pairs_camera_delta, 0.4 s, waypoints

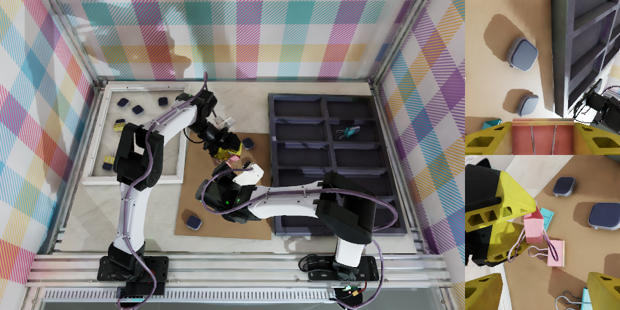R 0 56 946, 0 -48 88, 69 64 35, 61. L 3 -3 994, 69 59 42, 66 -29 -69, 41. Camera 960, -1 -51 -86

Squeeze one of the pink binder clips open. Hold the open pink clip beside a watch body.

R: position x=-2 y=-4 z=-6 rotation rx=+0.8 ry=-0.7 rz=+0.5 grip=+1 | L: rotation rx=-0.1 ry=+0.0 rz=+0.0 grip=-12
